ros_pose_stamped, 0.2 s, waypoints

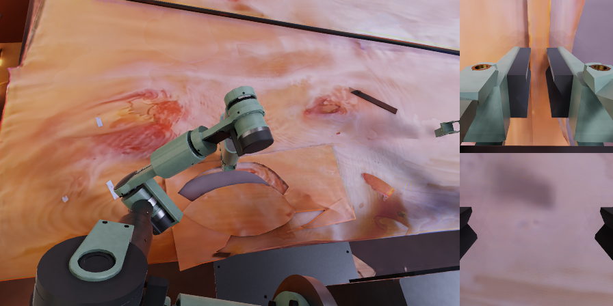R 400 -464 34, 24 -1 -97, -2 -100 1, 75. L 377 222 12, 10 2 -99, -99 -6 -11, 11. Camera 38 296 755, 43 -11 -89, -11 -99 6
right_pose: {position: {x: 0.4003, y: -0.4640, z: 0.0343}, orientation: {x: 0.993, y: -0.009, z: 0.119, w: 0.005}}
right_gripper: {position: 0.0754}
left_pose: {position: {x: 0.3766, y: 0.2224, z: 0.0118}, orientation: {x: -0.729, y: 0.683, z: -0.031, w: 0.043}}
left_gripper: {position: 0.0111}

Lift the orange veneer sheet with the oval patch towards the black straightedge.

right_pose: {position: {x: 0.4004, y: -0.4638, z: 0.0345}, orientation: {x: 0.993, y: -0.009, z: 0.119, w: 0.004}}
left_pose: {position: {x: 0.3906, y: 0.2215, z: 0.0127}, orientation: {x: -0.730, y: 0.680, z: -0.039, w: 0.048}}
left_gripper: {position: 0.0087}
